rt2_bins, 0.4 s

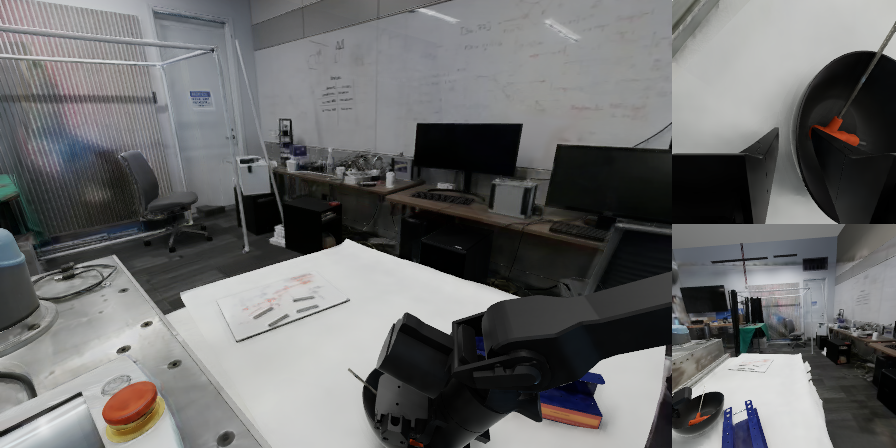R 432 278 61, 41 3 -91, 62 -74 25, 30. Camera 234 530 490, 78 -53 -34, -57 -82 -2

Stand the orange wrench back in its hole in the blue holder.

0 120 127 145 128 128 128 168
